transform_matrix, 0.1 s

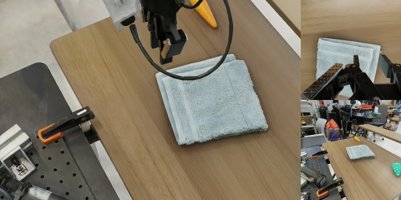R 508 148 136, -6 -11 -99, 9 99 -12, 40. Camera 265 -291 811, 23 45 -86, 89 -45 0
matrix: -0.994 0.090 -0.058 0.508 0.096 0.989 -0.112 0.148 0.047 -0.117 -0.992 0.136; gripper: 0.040

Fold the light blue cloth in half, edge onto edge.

matrix: -0.981 0.190 -0.048 0.567 0.196 0.964 -0.179 0.166 0.013 -0.185 -0.983 0.080
